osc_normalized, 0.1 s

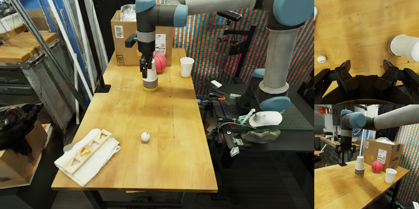R 609 96 198, 1 0 -100, -17 -98 0, 78. Camera 530 811 627, 4 -75 -66, -100 -4 0

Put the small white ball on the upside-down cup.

[-0.003, 0.149, -0.082, 0.000, 0.000, 0.000, -0.85]
